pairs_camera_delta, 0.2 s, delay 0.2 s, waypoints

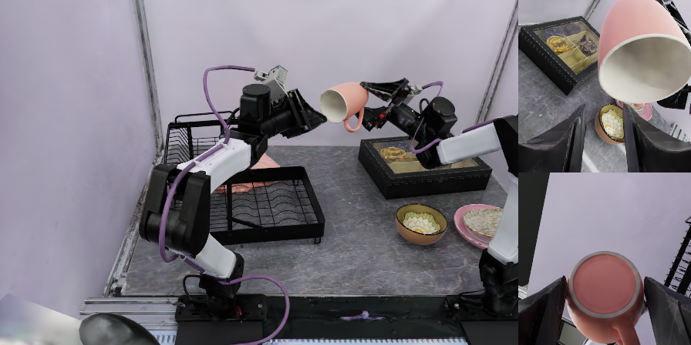R 249 -189 1051, -76 -62 19, -29 59 76, 69. L 134 -127 1009, 73 -40 55, 56 -11 -82, 30. Camera 790, 0 -83 -55

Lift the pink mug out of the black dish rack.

R: position x=-1 y=+1 z=+5 rotation rx=-0.4 ry=+0.5 rz=+0.1 grip=-29 | L: rotation rx=+0.2 ry=-0.2 rz=+0.0 grip=-1
